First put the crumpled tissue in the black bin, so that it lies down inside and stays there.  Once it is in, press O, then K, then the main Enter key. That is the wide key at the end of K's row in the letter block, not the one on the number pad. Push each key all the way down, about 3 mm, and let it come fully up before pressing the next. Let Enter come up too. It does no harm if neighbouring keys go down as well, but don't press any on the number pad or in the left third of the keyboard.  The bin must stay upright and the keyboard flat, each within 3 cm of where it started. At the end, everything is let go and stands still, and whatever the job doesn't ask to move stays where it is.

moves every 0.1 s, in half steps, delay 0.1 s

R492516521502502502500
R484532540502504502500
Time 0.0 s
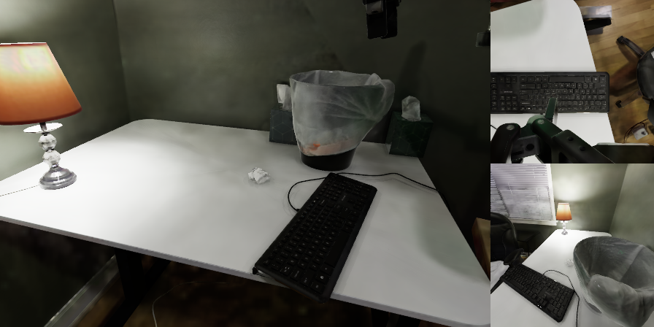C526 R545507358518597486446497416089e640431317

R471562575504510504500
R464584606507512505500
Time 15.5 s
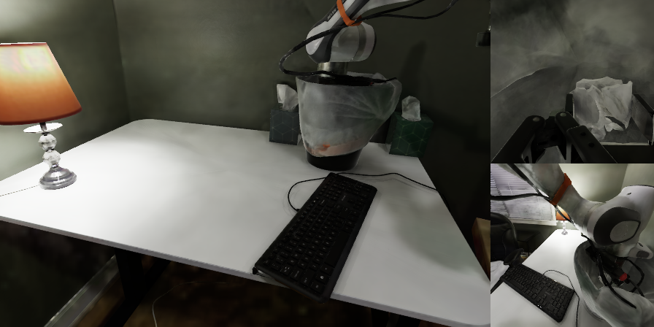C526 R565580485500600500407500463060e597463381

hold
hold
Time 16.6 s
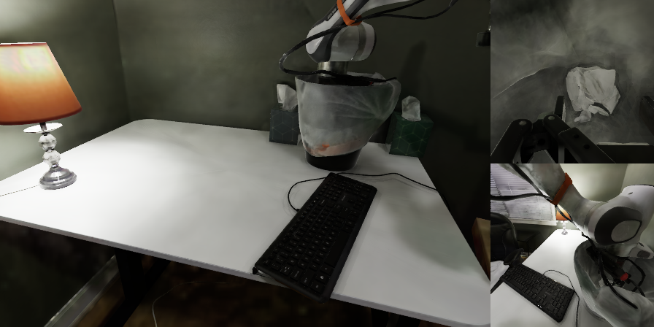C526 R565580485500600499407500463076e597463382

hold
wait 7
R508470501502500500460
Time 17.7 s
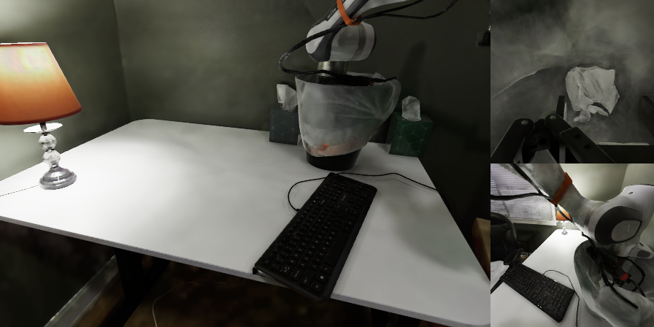C526 R565579485500600500407500463064e597463381

R538352500500506498460
R538322496500504498460
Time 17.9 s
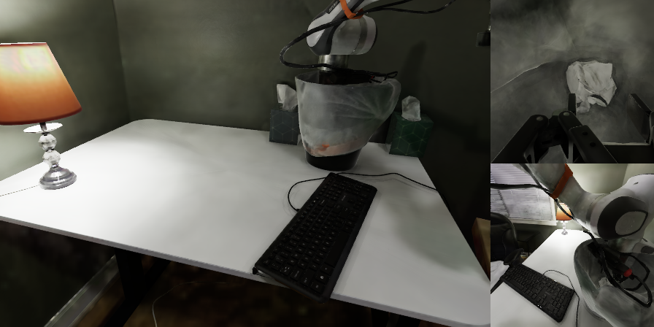C526 R566571486499600499407499464046e599460380

R531310493502504496460
R523310486502502496463
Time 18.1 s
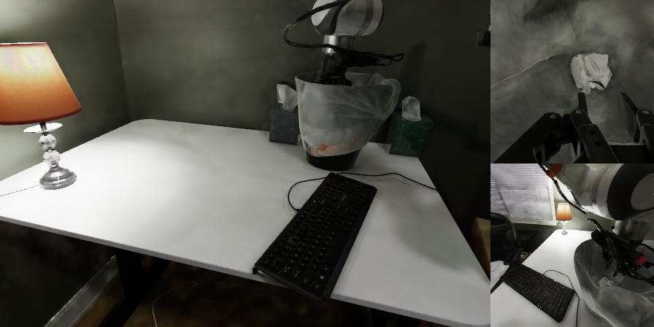C526 R567557487497600499406497465028e601456377

R518318482501502494472
R509340451501500490481
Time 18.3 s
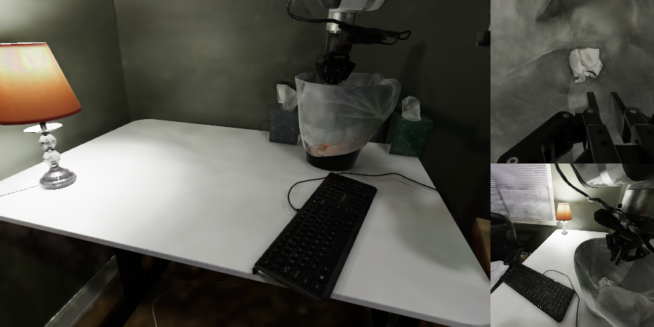C526 R567542485496600499407496464010e603452373

R502358421501498488490
R490402380501490486500
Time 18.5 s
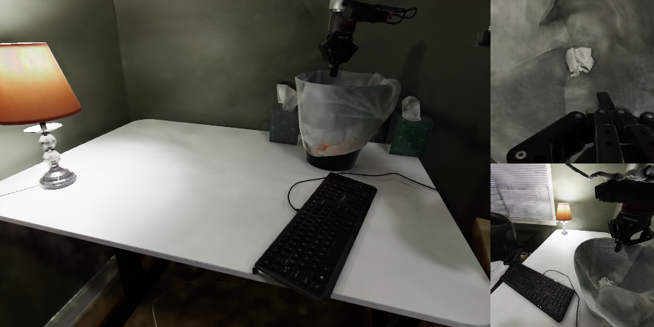C526 R566531482497600498408496462000e605448369

R483436349499484486500
R481474325497482486500
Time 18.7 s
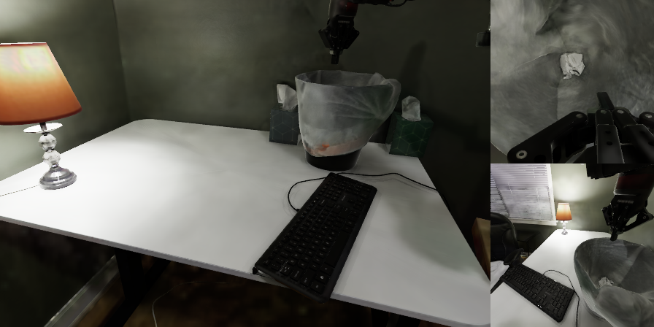C526 R562523474498600497409497458000e606444364

R483494311497480488500
R487506306497478488500
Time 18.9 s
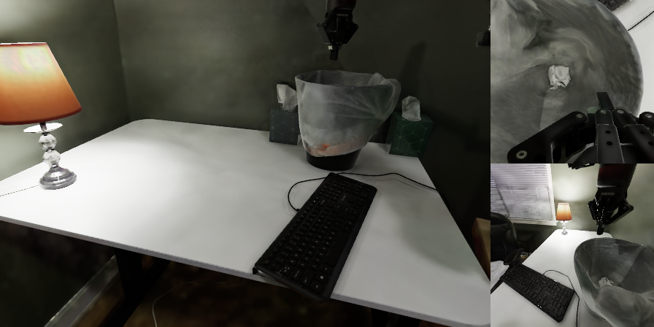C526 R557522458501600494413498450000e609439355

R489508306499478488500
R491516310499478490500
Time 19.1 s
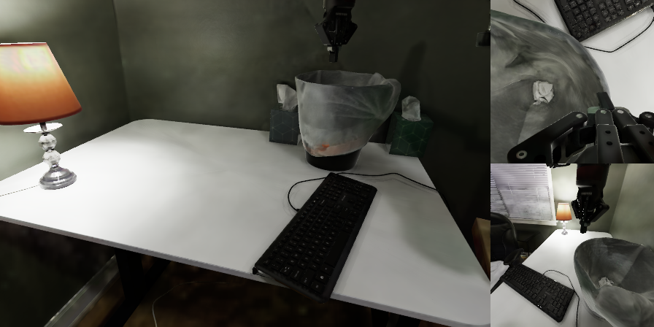C526 R554522445503600492417498444000e612435348

R490526314501478490500
R491546324503478490500
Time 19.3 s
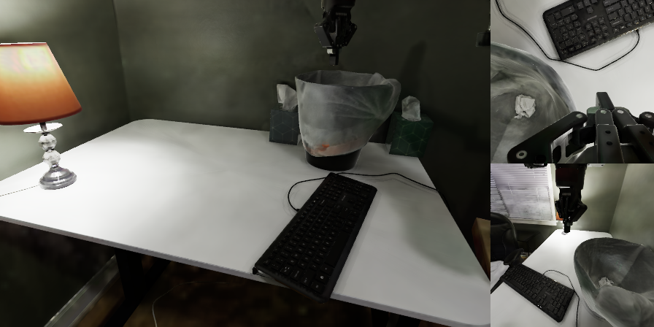C526 R552523434505599490420498440000e614434343

R491564332503478492500
R491592350505478491500
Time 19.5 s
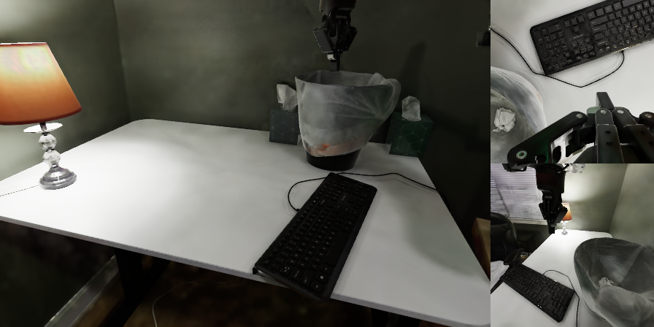C526 R549526421508599488424498435000e617432338

R493610366505478493500
R497632388505478493500
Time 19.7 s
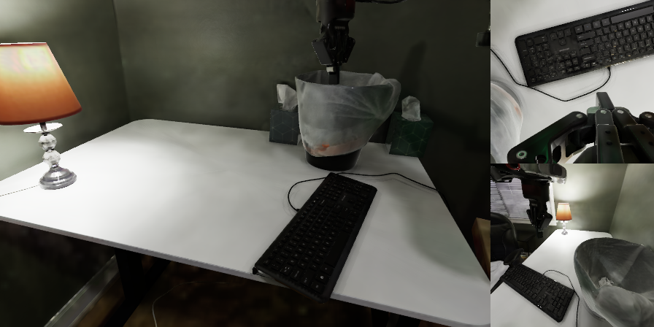C526 R546533410510599487429498430000e618431336

R499644404505476493500
R500654416503476494500
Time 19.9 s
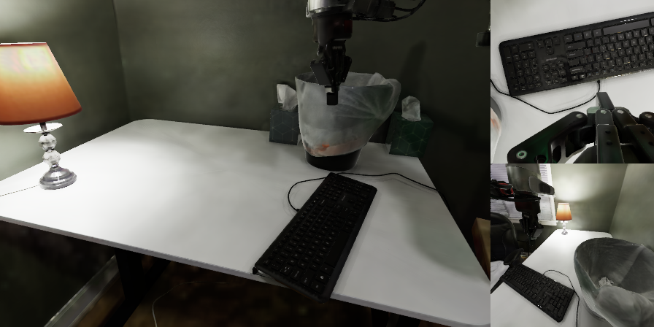C526 R545543401512598487433498426000e618431335

R497660426503474494500
R496668440503474494500
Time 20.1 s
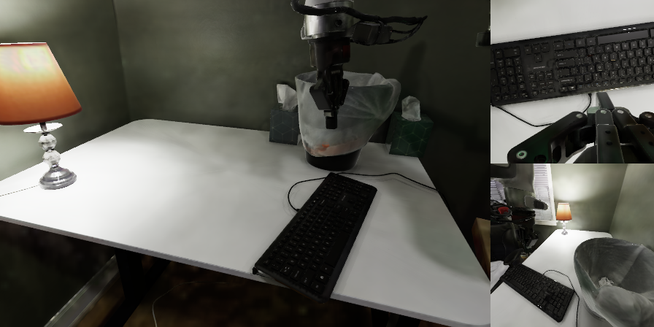C526 R543557393515598486439498421000e614432336

R495674450501474494500
R499668468504480496500
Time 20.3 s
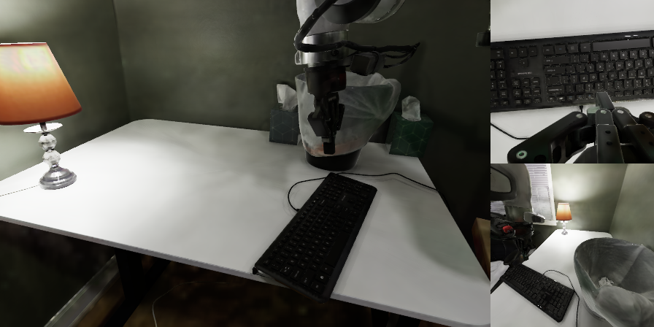C526 R542569389517598486443498418000e608434339

R500660482504488498500
R503632494506492499500
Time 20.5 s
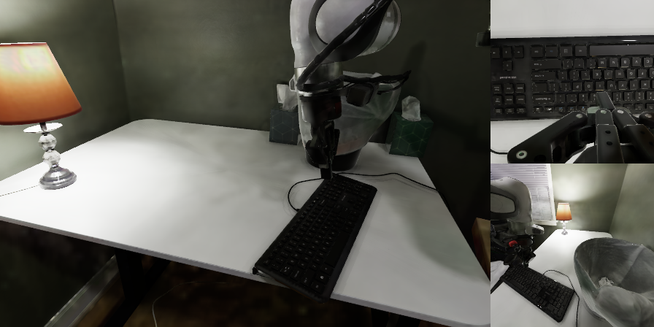C526 R542581387518597486445498416000e602437344

R504608502506494499500
R504578504506496499500
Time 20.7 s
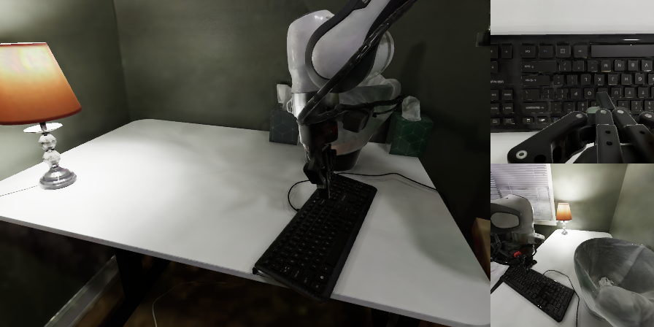C526 R542589386518597486445498416000e597440347

R503556506508496501500
R501532506508496501500
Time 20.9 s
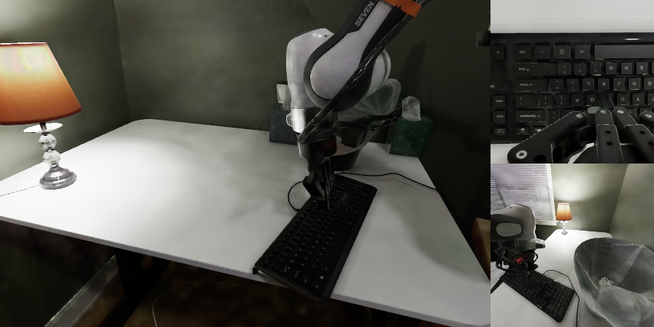C526 R543593386518597485445498416000e595441348

R499516506508496501500
R501506506506496501500
